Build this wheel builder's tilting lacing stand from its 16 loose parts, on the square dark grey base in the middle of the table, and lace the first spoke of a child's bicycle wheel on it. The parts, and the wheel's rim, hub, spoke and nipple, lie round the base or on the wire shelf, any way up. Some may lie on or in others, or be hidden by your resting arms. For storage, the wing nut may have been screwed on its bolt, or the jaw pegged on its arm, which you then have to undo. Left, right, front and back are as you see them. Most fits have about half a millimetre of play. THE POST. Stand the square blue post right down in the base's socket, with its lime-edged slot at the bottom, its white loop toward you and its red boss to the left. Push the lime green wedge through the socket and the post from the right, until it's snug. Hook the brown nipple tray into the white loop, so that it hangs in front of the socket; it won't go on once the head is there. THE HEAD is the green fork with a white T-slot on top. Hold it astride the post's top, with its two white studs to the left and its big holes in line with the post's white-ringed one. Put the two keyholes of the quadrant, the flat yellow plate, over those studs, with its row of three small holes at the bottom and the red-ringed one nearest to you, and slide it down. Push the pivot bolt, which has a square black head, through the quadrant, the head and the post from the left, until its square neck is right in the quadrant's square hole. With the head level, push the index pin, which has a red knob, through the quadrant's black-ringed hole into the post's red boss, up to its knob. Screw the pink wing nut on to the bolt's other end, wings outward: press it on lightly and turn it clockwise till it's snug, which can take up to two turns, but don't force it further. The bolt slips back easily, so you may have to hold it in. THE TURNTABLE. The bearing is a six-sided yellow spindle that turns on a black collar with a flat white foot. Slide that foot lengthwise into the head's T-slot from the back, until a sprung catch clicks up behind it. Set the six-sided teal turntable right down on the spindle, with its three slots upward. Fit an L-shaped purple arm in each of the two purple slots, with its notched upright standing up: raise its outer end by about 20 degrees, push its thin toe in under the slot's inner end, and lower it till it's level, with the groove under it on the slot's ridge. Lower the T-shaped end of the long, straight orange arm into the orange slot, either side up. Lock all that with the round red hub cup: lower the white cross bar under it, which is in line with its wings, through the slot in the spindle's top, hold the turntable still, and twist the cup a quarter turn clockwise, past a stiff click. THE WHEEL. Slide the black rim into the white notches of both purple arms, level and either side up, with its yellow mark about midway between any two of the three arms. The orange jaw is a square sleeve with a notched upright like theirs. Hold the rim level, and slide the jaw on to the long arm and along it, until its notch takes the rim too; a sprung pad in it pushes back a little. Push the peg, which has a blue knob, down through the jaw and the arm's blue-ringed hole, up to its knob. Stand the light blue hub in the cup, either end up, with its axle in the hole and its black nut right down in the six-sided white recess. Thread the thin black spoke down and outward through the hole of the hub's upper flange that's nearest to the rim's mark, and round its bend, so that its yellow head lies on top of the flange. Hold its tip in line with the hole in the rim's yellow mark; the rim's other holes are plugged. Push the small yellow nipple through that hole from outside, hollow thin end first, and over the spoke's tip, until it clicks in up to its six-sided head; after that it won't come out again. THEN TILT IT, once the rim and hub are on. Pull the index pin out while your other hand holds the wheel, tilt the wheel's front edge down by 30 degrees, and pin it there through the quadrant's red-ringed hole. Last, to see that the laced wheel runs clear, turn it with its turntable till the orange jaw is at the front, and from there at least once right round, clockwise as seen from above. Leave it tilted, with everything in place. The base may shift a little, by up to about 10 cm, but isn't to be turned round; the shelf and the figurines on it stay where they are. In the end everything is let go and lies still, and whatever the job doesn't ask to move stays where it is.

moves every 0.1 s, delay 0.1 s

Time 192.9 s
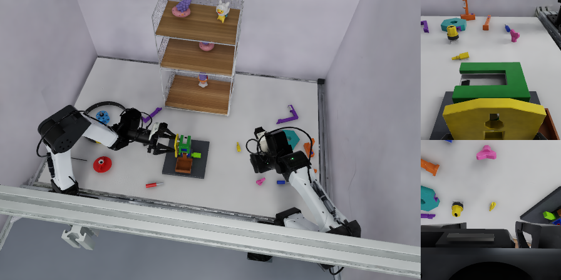C557 R545758400479582554407500463069 L468773423596527488487500401056

L504502500
L503502500
L503502500
L503502500
L503502500
L502502500
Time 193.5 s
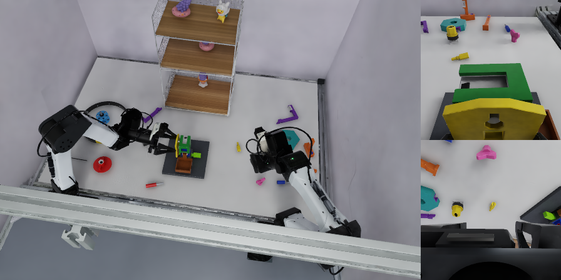C557 R545758400479582554407500463069 L469774422596527488487501401056

L501502500
hold
hold
L499502500
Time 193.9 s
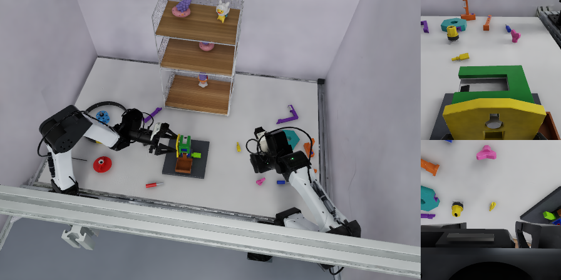C557 R545758400479582554407500463069 L470774422596527488488501401056

L499502500
L499502500
L499501500
L498501500
L498502500
L499501500
L499502500
L499501500
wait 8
L501501500500499501490
L503500500499497501490
L503502500
L502504499499498501490
